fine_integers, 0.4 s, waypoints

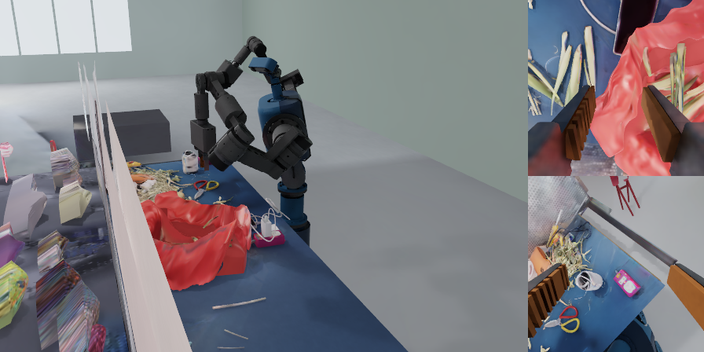R 360 -497 358, 63 1 -77, -42 -83 -36, 68. L 330 318 242, 0 0 -100, -46 89 0, 31. Base. Head 30 58. Camera 121 2013 822, 0 -94 -34, -100 0 0
35973,-49730,35835,-26650,7944,-9475,6800,33025,31811,24228,7438,-30496,-55,3083,0,0,0,5245,10102

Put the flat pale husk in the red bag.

35978,-49729,35838,-26658,7939,-9485,6800,34263,27181,10768,8066,-30471,-658,2924,0,0,0,5254,10088
